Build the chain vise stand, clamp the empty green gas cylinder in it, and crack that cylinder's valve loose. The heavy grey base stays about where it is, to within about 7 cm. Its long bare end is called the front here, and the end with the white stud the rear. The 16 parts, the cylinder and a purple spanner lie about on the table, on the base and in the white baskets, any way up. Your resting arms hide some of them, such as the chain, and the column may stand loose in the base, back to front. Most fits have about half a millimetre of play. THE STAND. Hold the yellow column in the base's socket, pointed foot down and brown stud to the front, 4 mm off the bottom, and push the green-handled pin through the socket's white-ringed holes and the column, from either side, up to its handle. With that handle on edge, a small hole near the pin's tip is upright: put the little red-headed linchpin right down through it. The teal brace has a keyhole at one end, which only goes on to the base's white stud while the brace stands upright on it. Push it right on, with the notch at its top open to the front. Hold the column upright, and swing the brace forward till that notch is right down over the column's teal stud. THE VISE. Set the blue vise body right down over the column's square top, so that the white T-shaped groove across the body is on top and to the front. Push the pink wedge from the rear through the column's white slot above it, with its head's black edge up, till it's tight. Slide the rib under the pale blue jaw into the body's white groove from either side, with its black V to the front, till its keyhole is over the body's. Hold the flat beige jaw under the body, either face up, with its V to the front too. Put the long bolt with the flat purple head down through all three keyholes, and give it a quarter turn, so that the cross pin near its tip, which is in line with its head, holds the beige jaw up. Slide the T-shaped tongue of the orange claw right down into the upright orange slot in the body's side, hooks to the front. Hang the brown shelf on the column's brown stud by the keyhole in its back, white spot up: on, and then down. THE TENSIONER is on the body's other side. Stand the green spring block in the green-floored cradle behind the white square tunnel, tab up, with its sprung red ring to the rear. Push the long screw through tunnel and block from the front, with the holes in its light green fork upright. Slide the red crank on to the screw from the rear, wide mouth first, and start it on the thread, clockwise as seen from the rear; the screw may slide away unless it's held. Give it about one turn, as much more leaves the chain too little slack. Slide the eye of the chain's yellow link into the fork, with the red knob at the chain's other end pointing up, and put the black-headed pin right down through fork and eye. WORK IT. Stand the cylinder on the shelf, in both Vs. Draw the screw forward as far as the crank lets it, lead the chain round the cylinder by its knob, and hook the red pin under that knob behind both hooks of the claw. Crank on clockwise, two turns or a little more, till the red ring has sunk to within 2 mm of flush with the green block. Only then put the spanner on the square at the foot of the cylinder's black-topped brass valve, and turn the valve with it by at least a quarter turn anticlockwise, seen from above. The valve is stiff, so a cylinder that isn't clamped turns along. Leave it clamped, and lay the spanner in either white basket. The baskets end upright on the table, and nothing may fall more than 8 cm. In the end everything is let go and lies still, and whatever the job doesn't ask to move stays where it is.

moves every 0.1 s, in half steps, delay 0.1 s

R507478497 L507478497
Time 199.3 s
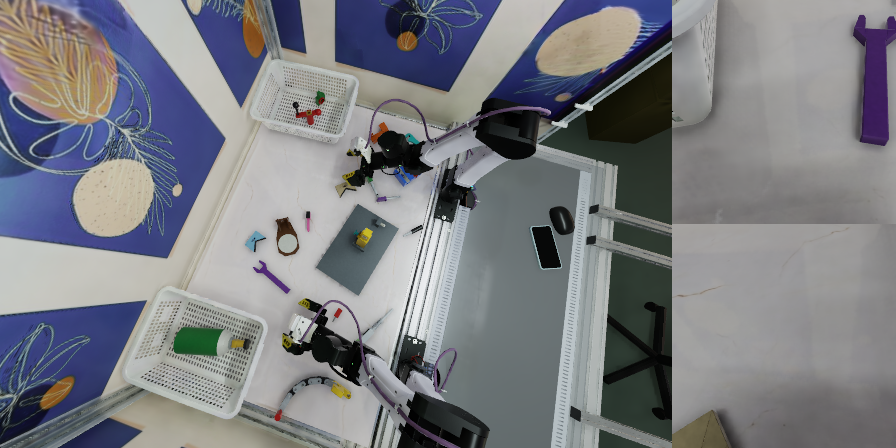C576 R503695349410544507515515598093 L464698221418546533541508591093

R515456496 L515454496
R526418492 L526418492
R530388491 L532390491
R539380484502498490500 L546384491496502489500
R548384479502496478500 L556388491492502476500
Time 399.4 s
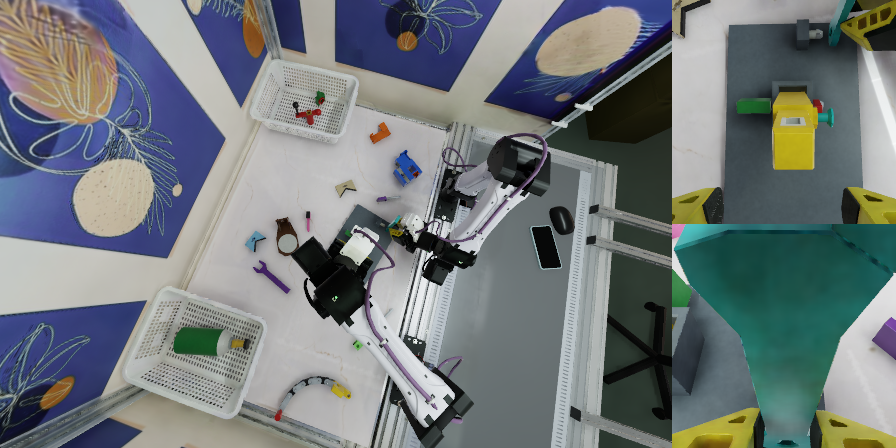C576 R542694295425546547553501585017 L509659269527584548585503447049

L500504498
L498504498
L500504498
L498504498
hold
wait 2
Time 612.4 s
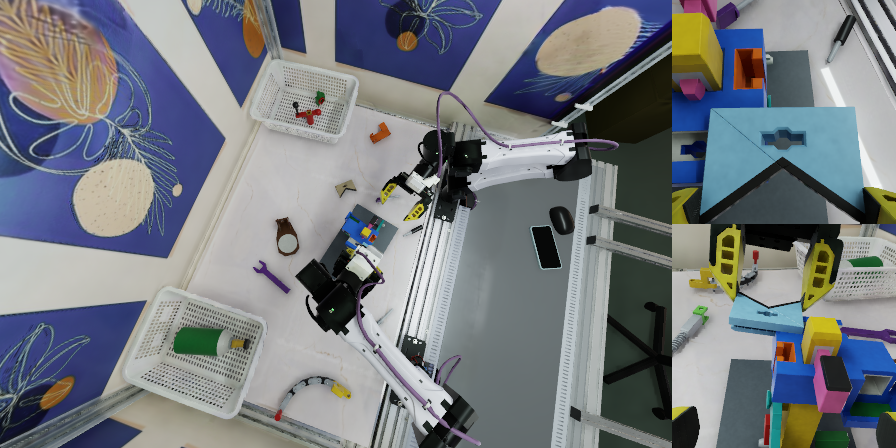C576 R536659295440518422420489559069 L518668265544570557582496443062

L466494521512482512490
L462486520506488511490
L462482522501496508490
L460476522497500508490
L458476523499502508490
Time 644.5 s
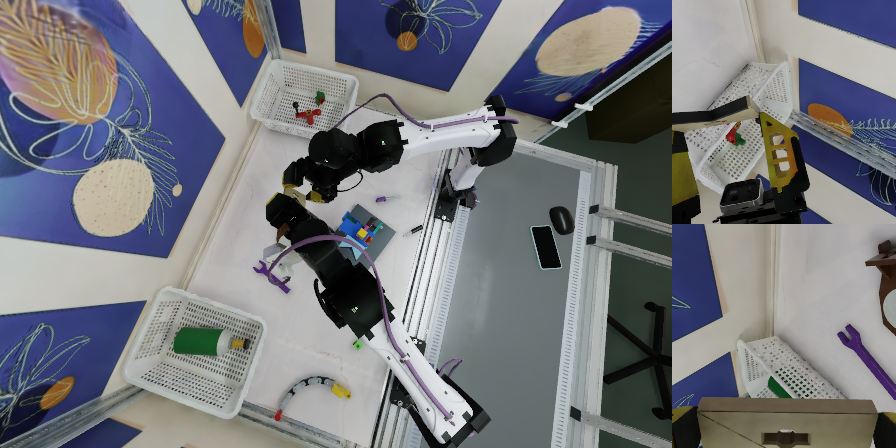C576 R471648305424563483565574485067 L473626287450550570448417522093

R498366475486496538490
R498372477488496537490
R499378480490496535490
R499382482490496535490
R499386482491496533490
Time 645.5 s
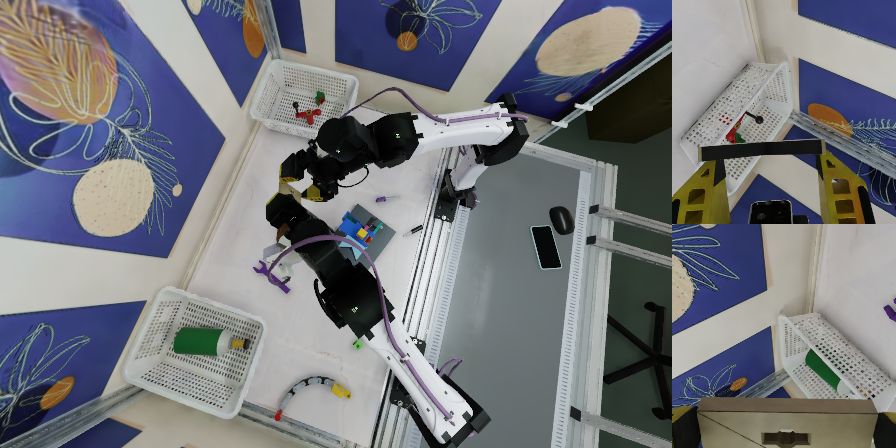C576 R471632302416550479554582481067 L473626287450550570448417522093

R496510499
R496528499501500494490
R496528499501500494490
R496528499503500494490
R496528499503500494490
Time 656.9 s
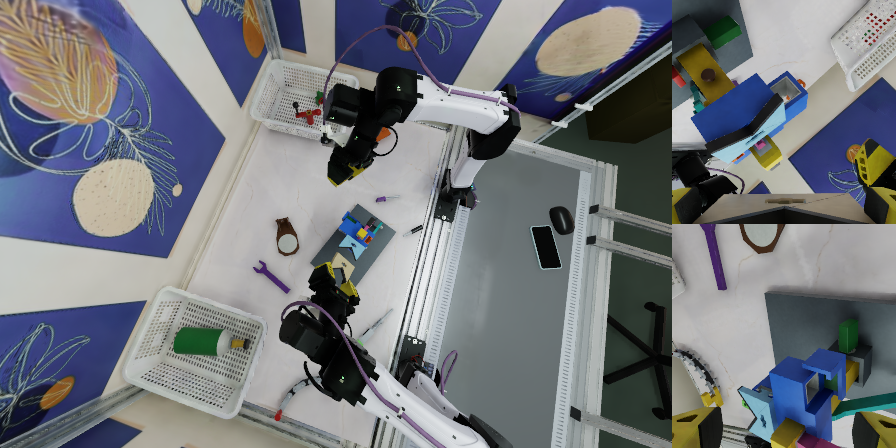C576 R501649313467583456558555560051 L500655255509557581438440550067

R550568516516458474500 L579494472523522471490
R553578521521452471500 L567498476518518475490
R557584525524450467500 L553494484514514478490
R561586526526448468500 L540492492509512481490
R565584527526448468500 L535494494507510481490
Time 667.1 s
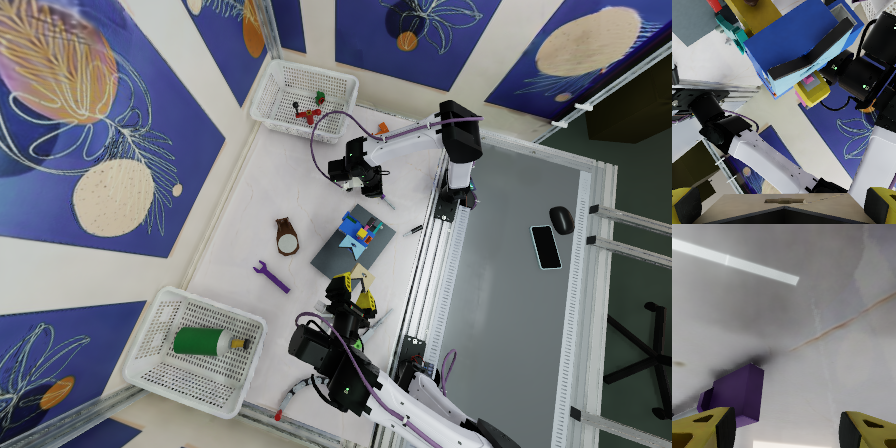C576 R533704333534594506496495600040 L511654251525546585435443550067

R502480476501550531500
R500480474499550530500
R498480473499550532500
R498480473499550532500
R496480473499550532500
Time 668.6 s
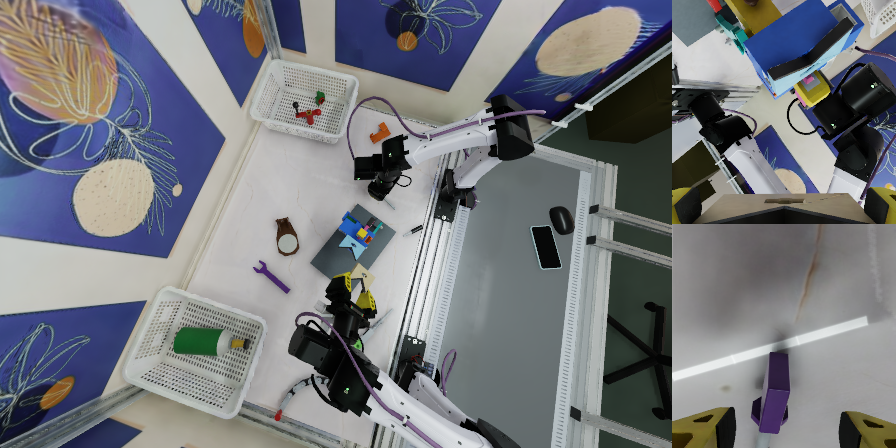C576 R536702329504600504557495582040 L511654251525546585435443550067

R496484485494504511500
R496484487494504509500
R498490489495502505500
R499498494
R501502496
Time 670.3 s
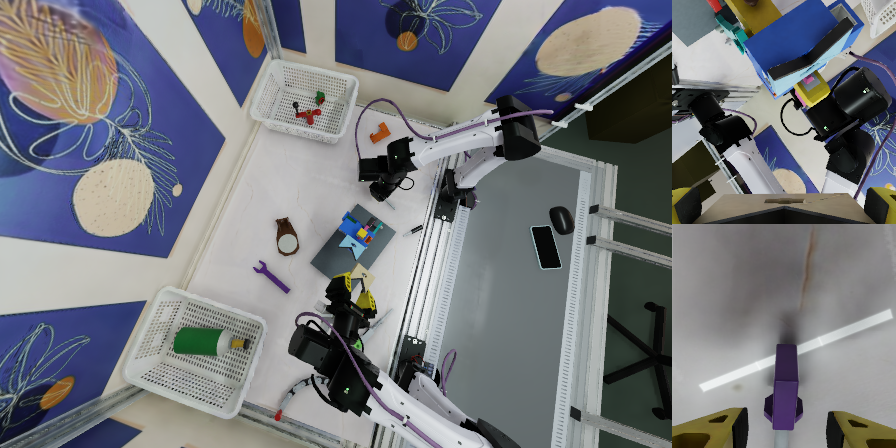C576 R538704327500600501568500574030 L511654251525546585435443550067

R500520500500506500500
R498520502
R498518502500504498500
R498514502
R500512502
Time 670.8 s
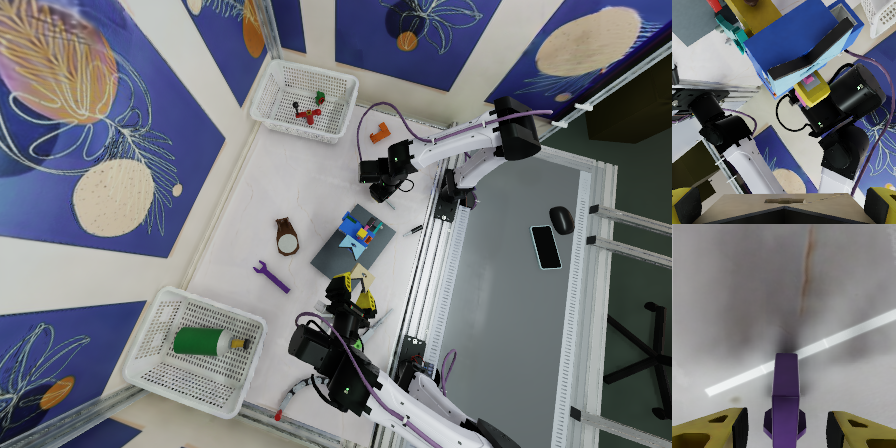C576 R538706327498600501570501572030 L511654251525546585435443550067

R502512502
R504512503
R504510503
R504506503
R502504502
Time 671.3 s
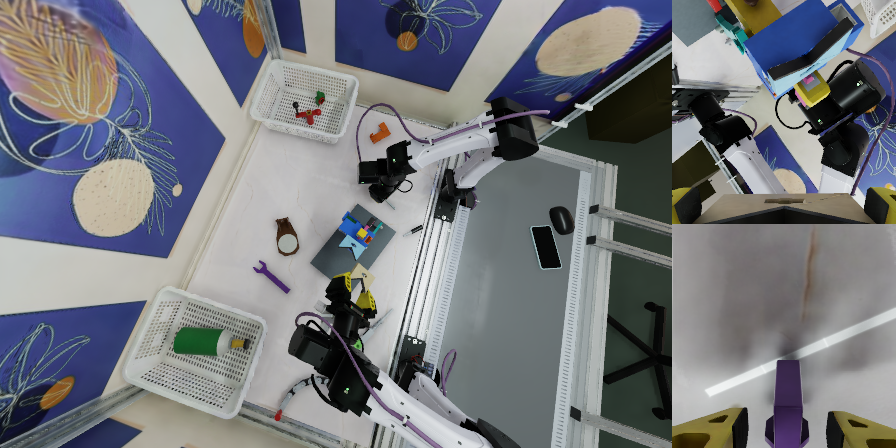C576 R537707327499600501570500572030 L511654251525546585435443550067

hold
hold
R500500500500500500470
R500500500500500500470
R500500500502500500489
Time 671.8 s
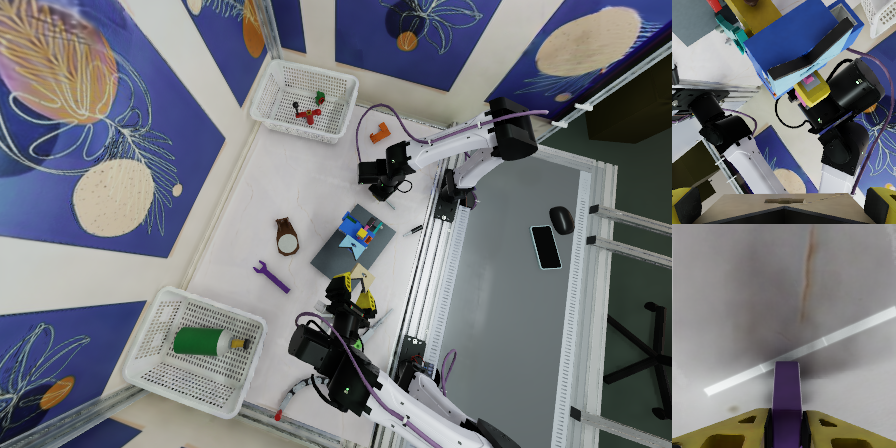C576 R538707327500600501570499571010 L511654251525546585435443550067

R500500500502500500491
R500500502500500500491
R500500502500500500491
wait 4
R498490502495496505491
R496482501490492509491
R493480503481486515491
R489480504474480524491
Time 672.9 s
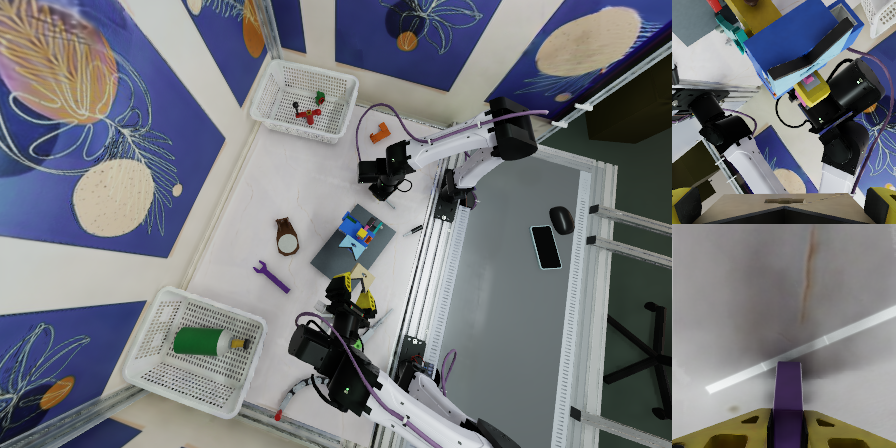C576 R538707327500600499570501572009 L511654251525546585435443550067

R485478504469476529491
R478476498468472533491
R472476495466470537491
R471476493466468537491
R471476493465468539491
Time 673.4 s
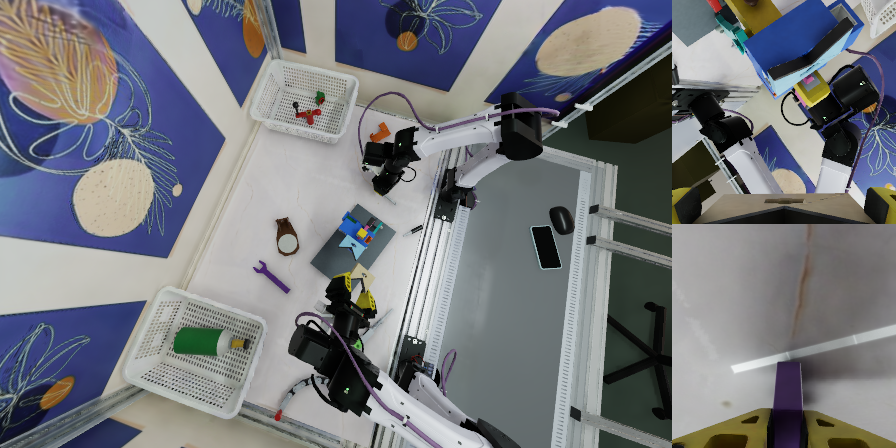C576 R538707330490598481563521575009 L511654251525546585435443550067

R471476491467466541491
R471480491467466541491
R473482492465466541491
R473486492465468539491
R475490492466468537491
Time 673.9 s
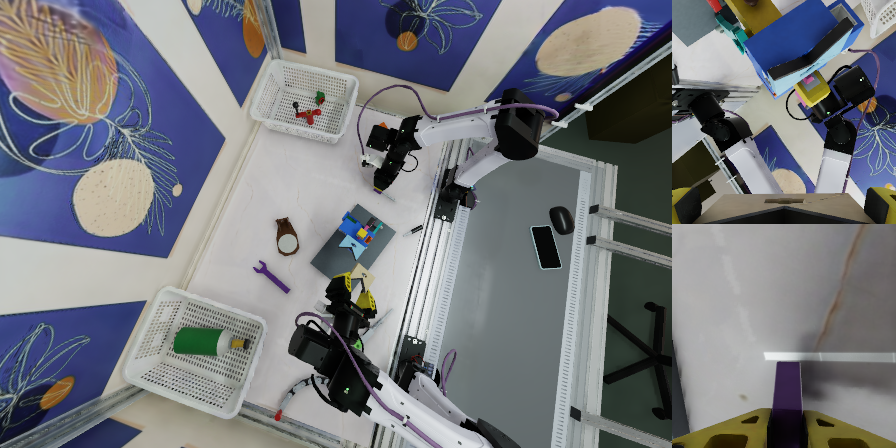C576 R535706331478589461547545576009 L511654251525546585435443550067

R477490490468470535491
R477488490468470535491
R477488490476476533491
R479494493484482526491
R483496495493486519491
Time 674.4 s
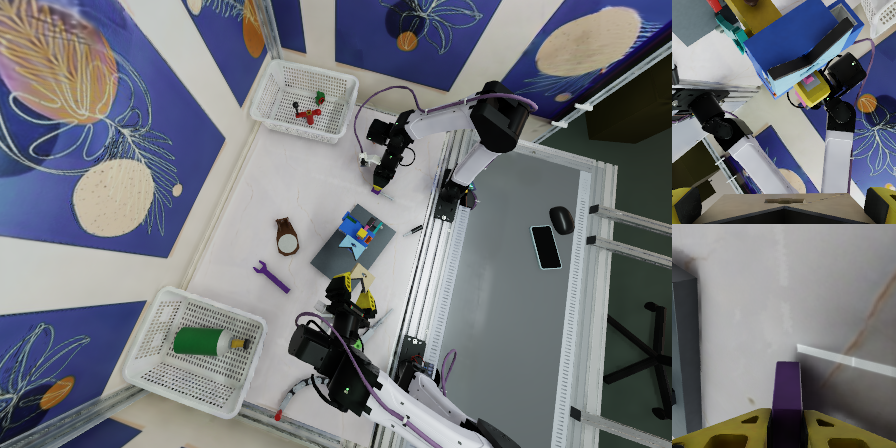C576 R533708331472577442531564570009 L511654251525546585435443550067

R482496497495490515491
R486496500498494512491
R485496504500496510491
R487496504500496510491
R487496504501496508491
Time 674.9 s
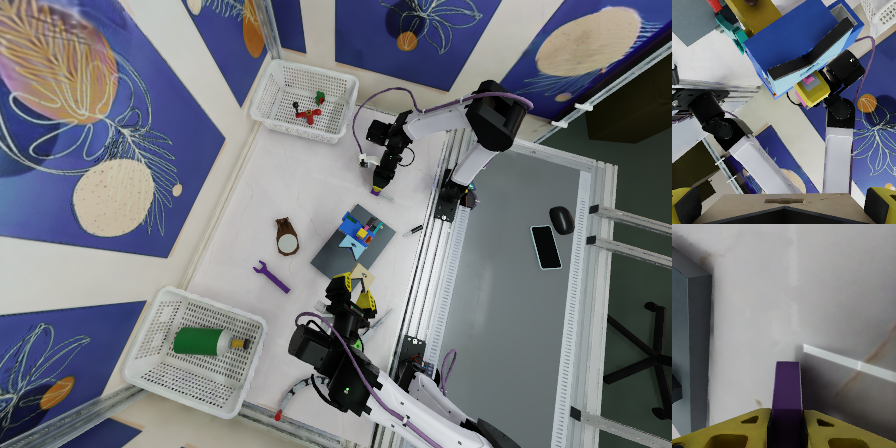C576 R533708330471574439526567569009 L511654251525546585435443550067

R489496504501496508491
R489496502501498506491
R491496505
R491496505
R493496505
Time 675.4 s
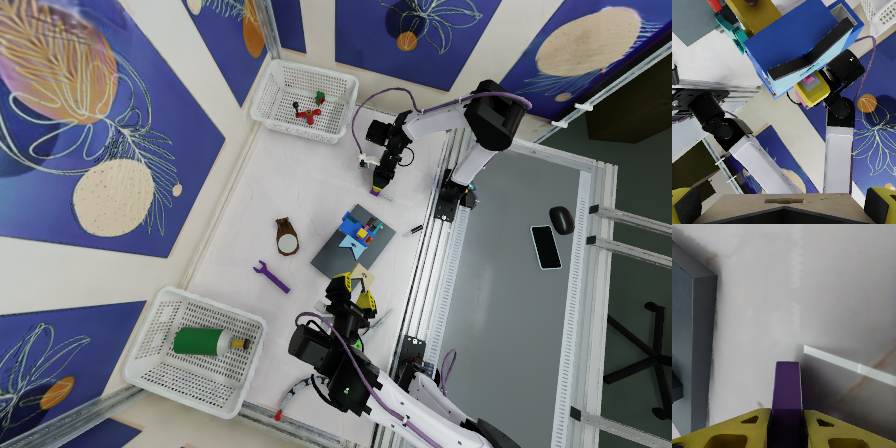C576 R532708330471573438523568569009 L511654251525546585435443550067

R493496503
R495496503
R498498502
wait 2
R500498500500500500514
R500498500500500500509
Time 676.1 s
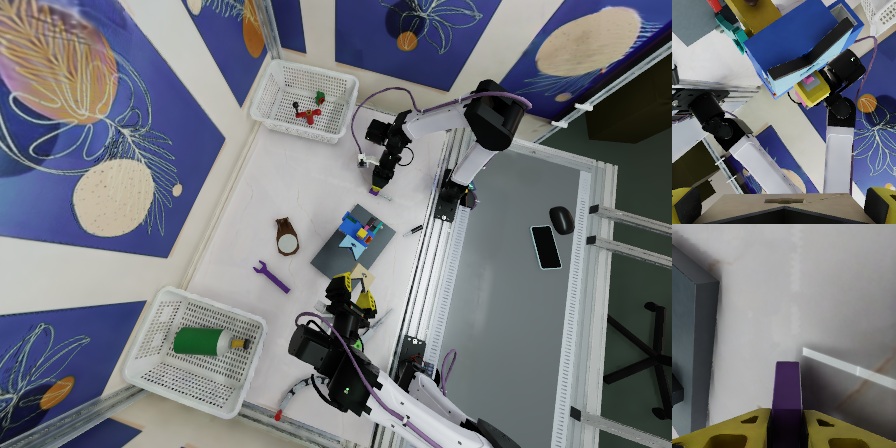C576 R532708330470573438523568570010 L511654251525546585435443550067

R500498500500500500507
R504498499
R507498497
R507498497
R507500495
R510490504
R515482510
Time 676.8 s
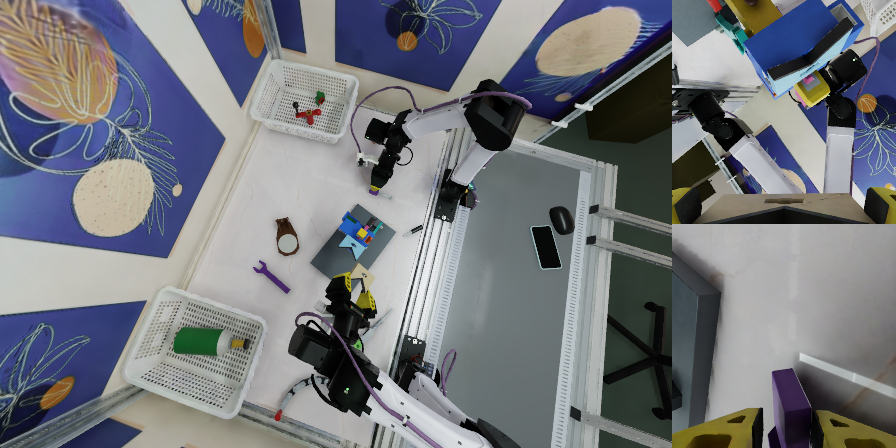C576 R530707331469573439521568570018 L511654251525546585435443550067

R516476515501500492500
R516474513504498488500
R513480504510496477500
R510486502515498470500
R509492497520498463529
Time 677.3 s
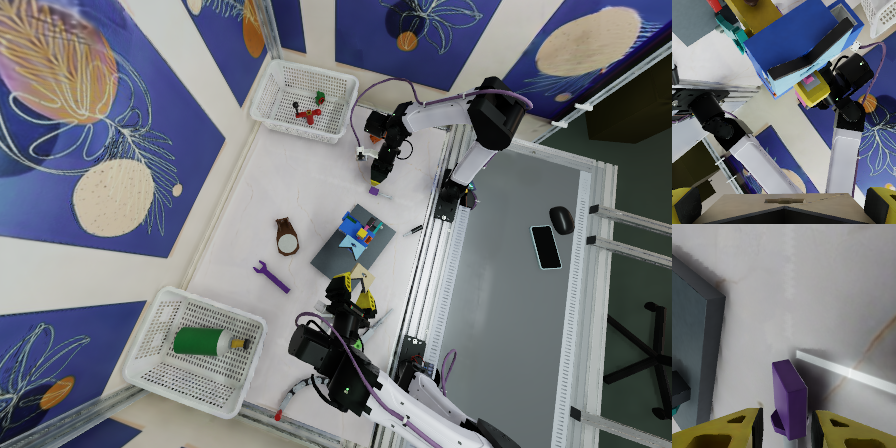C576 R529703335470576442523565572018 L511654251525546585435443550067

R509500493522500455529
R511504494523502449516
R514510498523504447500
R518510499525506445500
R522510500525506445500
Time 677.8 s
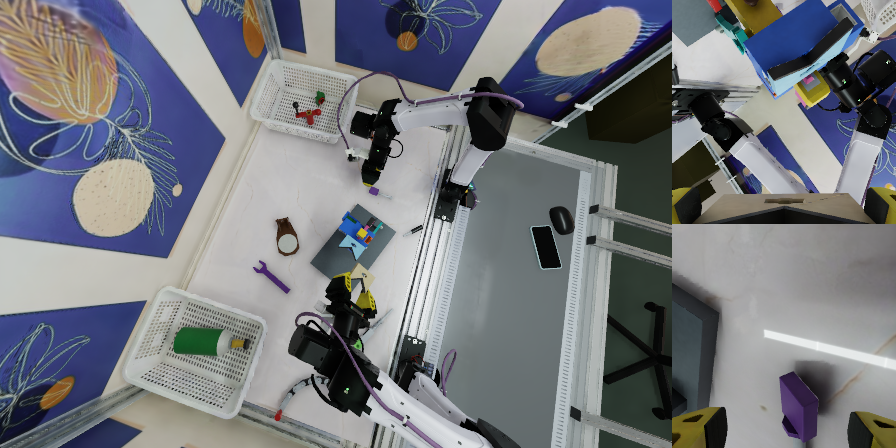C576 R525701335487587453531549582047 L511654251525546585435443550067

R520508501527506444500
R522506504527506444500
R524504504529504444500
R528504505529504444500
R530502505529504446500
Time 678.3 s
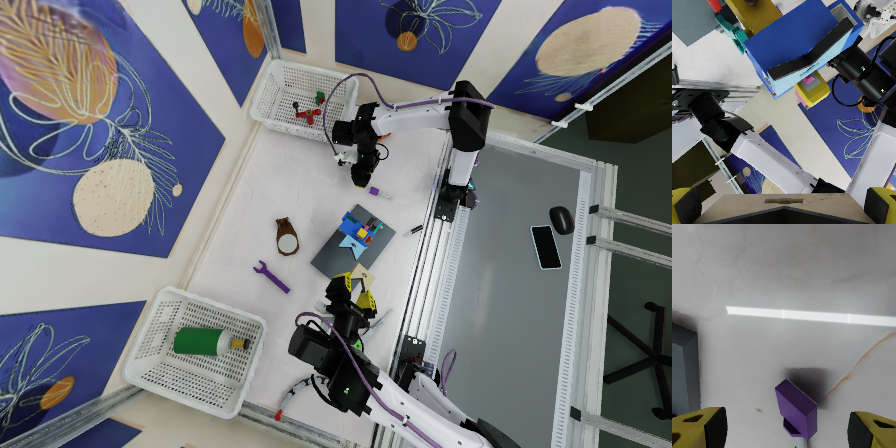C576 R522701335508594466540528587047 L511654251525546585435443550067

R532500505529504446500
R534500505526504452500
R536498506524504455500
R540498504518504464500
R538498504513502472500
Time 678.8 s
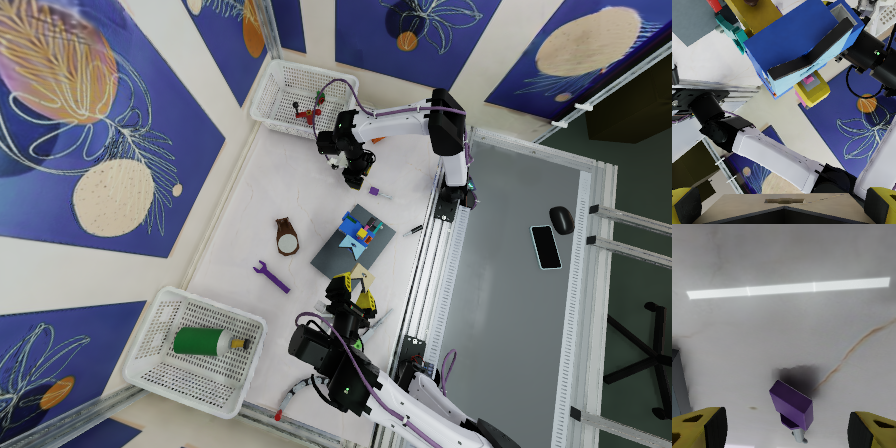C576 R520701336525594478544509589047 L511654251525546585435443550067

R538498502510502475500
R532500501507502479500
R529502499507500481500
R529504499507500483500
R524502500507500485500
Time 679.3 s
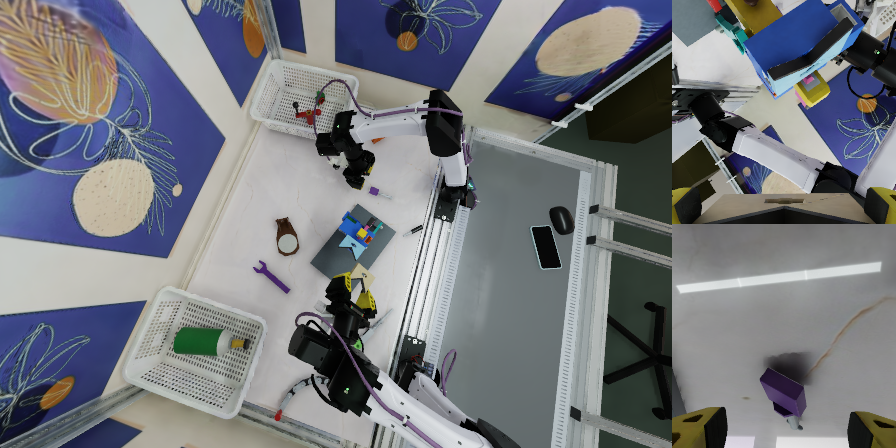C576 R522700336531593480545505589047 L511654251525546585435443550067

R516500501504500490500
R512500500503500492500
R506502501
hold
hold
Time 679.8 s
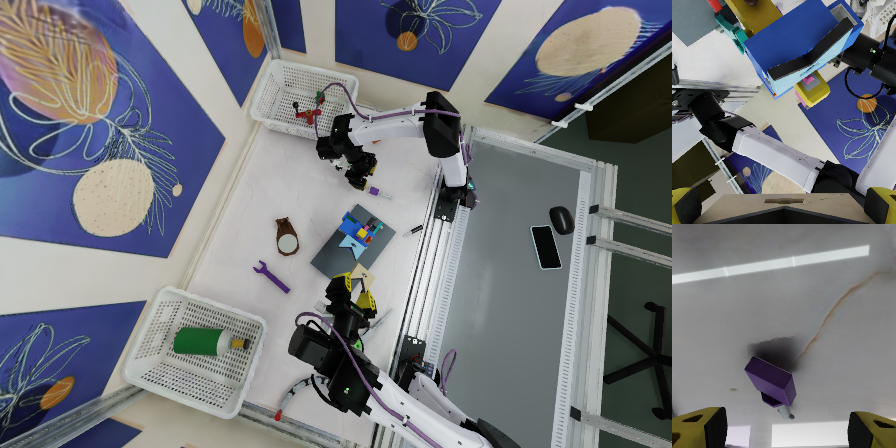C576 R525701336536591482545499589047 L511654251525546585435443550067

hold
hold
R499502496504500499487
R499502494511498498487
R497504491519498493492
R497504491526496492500
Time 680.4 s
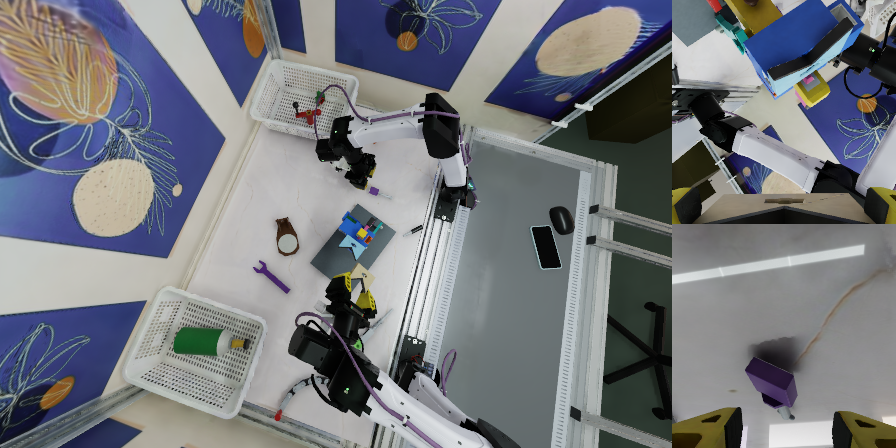C576 R525701335538591485544496589035 L511654251525546585435443550067

R497504493532498489500
R499502496534498487500
R500500500536498488500
R502500500538498488500
R504498501541498486500
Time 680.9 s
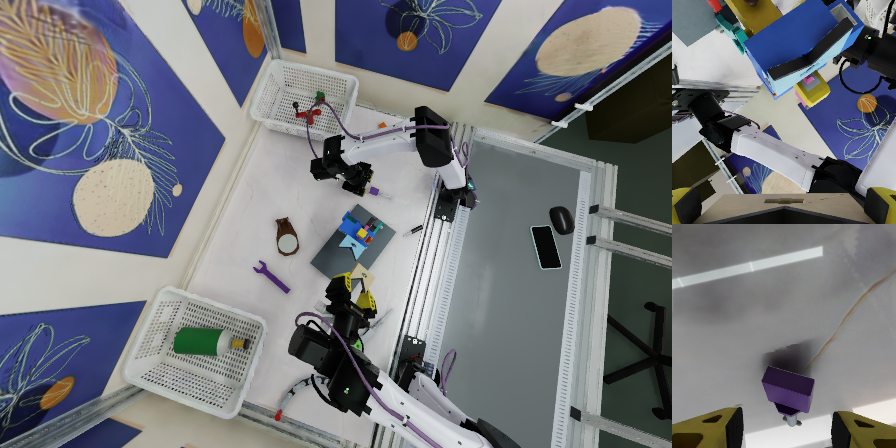C576 R524702332544590503539477589034 L511654251525546585435443550067

R502498500541498486500
R506498503539500486500
R515496507537500482500
R528492513527502482500
R538490516519502481500
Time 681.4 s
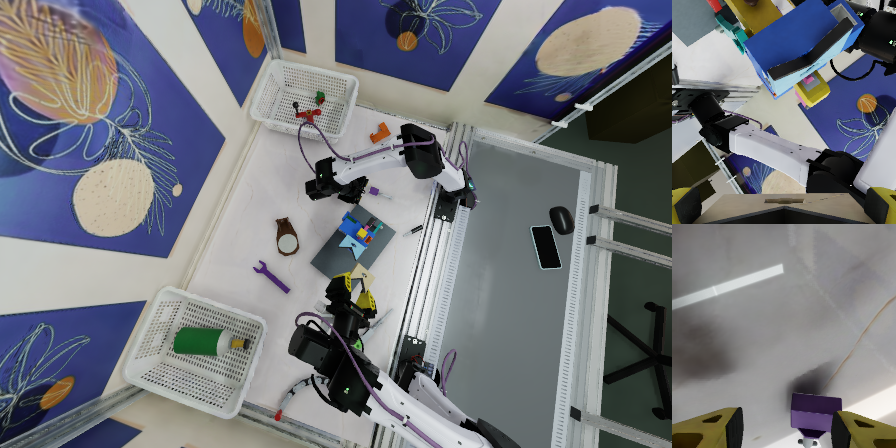C576 R521706329545586523537459583034 L511654251525546585435443550067

R543486519513502482500
R547492520511500482500
R546492518509500481500
R536490514507500485500
R529486511506500489500
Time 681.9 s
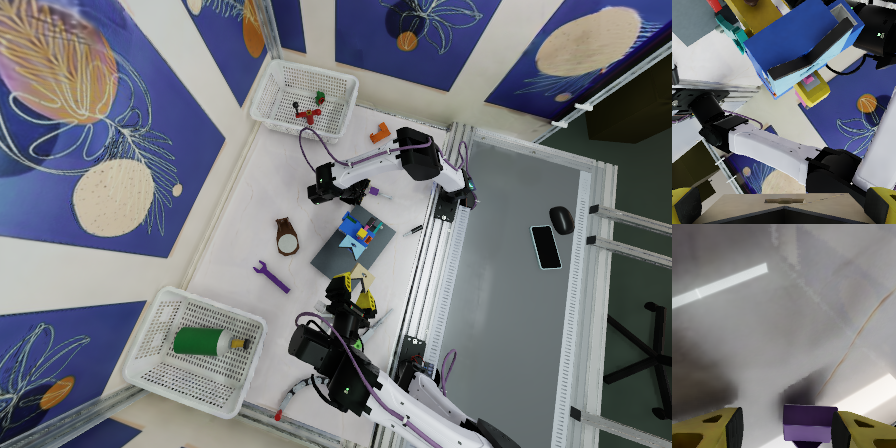C576 R523708330548583527536453581034 L511654251525546585435443550067

R527486510506500489500
R527486510506500489500
R525486510504500488500
R525486508504500490500
R521484507504500490500
R519484505501500492500
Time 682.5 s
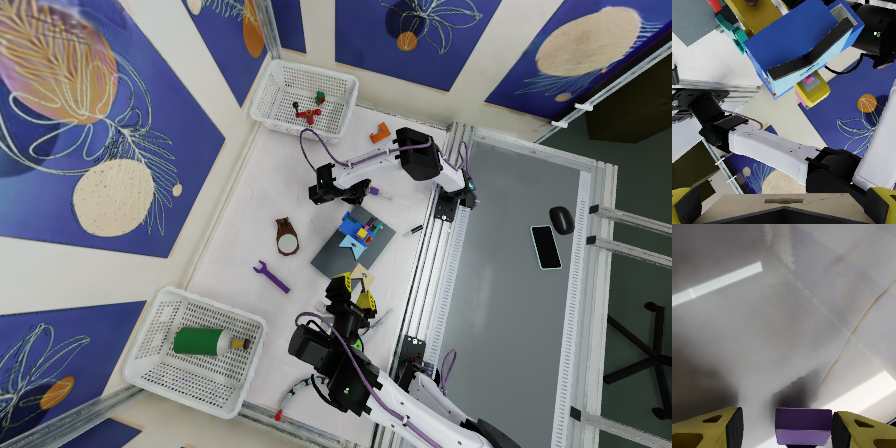C576 R524708331550582528535451580034 L511654251525546585435443550067

R513482504501500494500
R514482502501500494500
R514482502501500494500
R514482502501500494500
R514482502499500494500
R514484502499500494500
R514484500501500494500
R514484500499500492500
R516488501499500492500
R516490501500500490500
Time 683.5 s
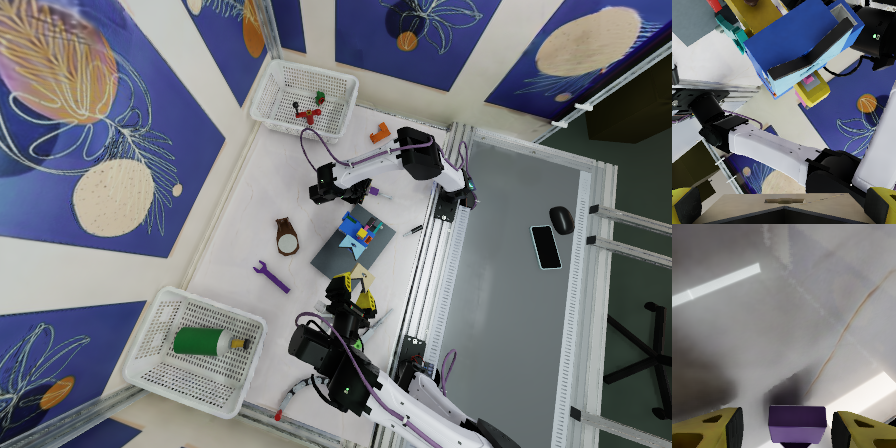C576 R525707331549582529535451580034 L511654251525546585435443550067

R516490501500500490500
R516490501500500490500
R516490501500500490500
R516490499500500490500
R516490501500500490500
R516490501502500490500
R516488501501500492500
R510494500501500494500
R506496501500500498500
R500500502500500500500
hold
R502500502
R506498503
R510498504
R512496504
R510496504
R504498503
hold
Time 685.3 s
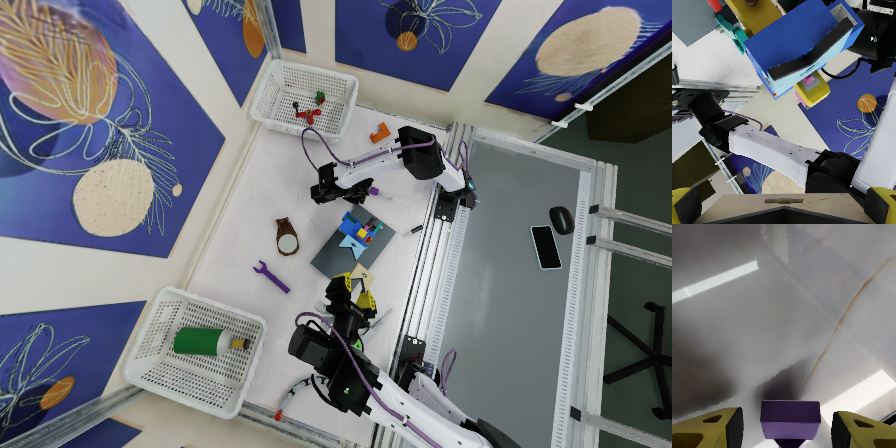C576 R526707332550582529535450580034 L511654251525546585435443550067

hold
hold
hold
R496500501
R494502501
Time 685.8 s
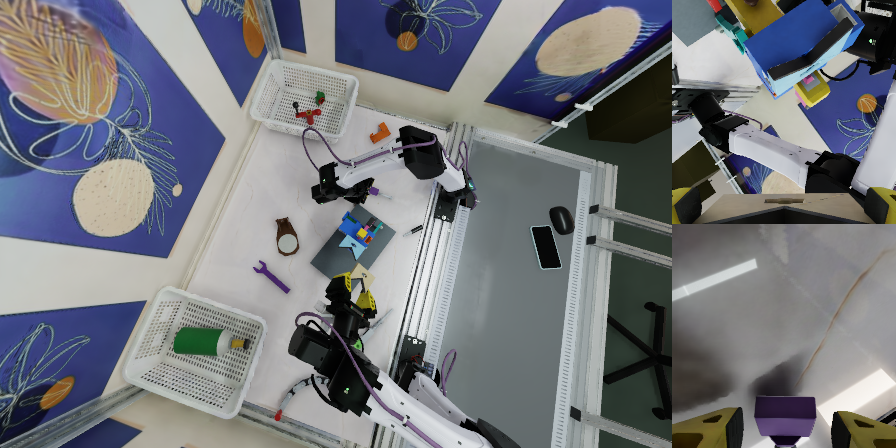C576 R527707332550581529534450580034 L511654251525546585435443550067

R494504501
R494504501
R494504501
R494504501
R494504501
R494504501
R494504501
R494504501
R494504501
R494504501
R494504501
R494504501
R494504499
R494504499
R494504499
R494504499
R494504499
R494504499
R494504499
R498506500
R502508500500502500500
R508510501499502496500
R512510502499502494500
